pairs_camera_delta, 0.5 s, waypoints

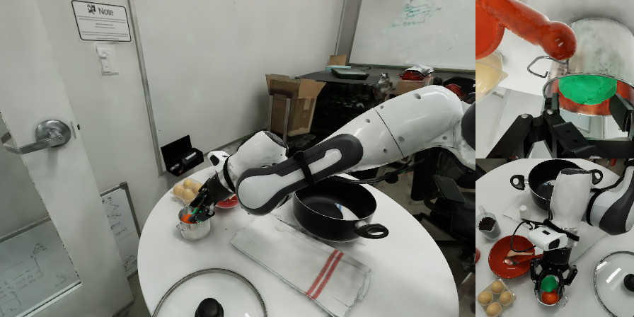R -137 161 695, -66 62 42, 5 59 -80, 52. Camera 533, 1 -89 -46

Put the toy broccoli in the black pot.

position x=+3 y=+10 z=+7 rotation rx=+0.5 ry=+1.0 rz=+0.6 grip=+1
